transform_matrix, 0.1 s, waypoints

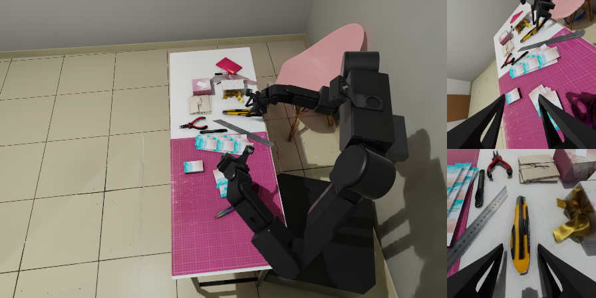R 372 -309 29, 68 12 -72, 18 -98 1, 59. L 395 61 169, 35 -74 -57, -82 6 -57, 56. Camera 294 668 1223, 11 -52 -85, -98 -20 0
right matrix: 0.712 0.178 0.679 0.372 0.134 -0.984 0.118 -0.309 0.689 0.007 -0.725 0.029; gripper: 0.059
left matrix: -0.457 -0.817 0.352 0.395 -0.670 0.055 -0.741 0.061 0.586 -0.574 -0.572 0.169; gripper: 0.056

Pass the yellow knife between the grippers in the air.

right matrix: 0.698 0.181 0.693 0.383 0.134 -0.983 0.122 -0.304 0.703 0.007 -0.711 0.019; gripper: 0.060
left matrix: -0.458 -0.815 0.354 0.395 -0.664 0.049 -0.747 0.061 0.591 -0.577 -0.563 0.169; gripper: 0.058
